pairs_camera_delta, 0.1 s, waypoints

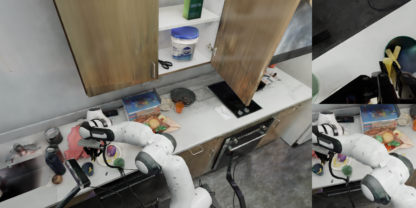R -402 354 1201, -12 94 32, -99 -15 6, 11. Camera 1251, 0 -71 -70

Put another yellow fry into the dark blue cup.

position x=-32 y=+9 z=-13 rotation rx=-2.9 ry=+4.1 rz=+0.3 grip=-11
